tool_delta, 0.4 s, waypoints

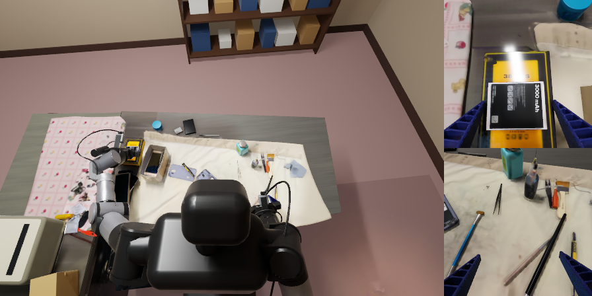R 179 1140 263, -13 60 79, 98 -2 18, 103. L -521 1190 546, 4 79 62, 100 -1 -5, 91. Camera 1243, 0 90 43, 100 0 0

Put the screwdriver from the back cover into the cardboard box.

L535516435500500501501
